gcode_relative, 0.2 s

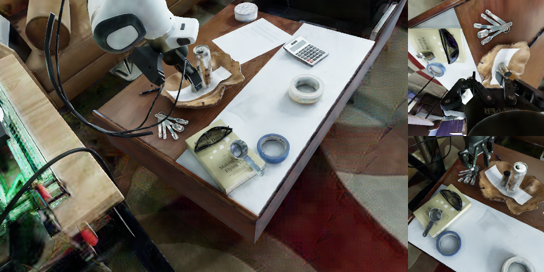R 504 -34 159, 28 -5 -96, 12 99 -2, 60. Camera 158 -594 721, 33 53 -78, 76 -64 -11

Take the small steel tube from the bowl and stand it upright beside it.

G91 G1 X18.1 Y43.0 Z-6.3 A-0.2 B-2.2 C-0.8 S60.3
